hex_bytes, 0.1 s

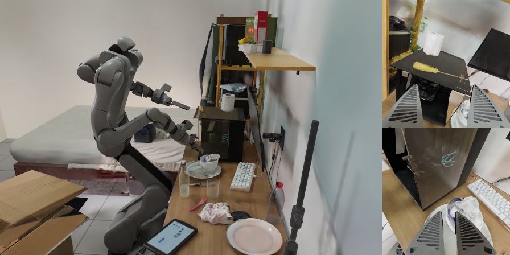R 50 738 1619, 62 69 37, 62 -14 -77, 31. L -22 535 1818, 93 37 -9, 4 -33 -94, 119. Camera 862, 0 34 94, 100 0 0

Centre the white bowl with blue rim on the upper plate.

7FE7FD805800800800BC3800800800800800800023
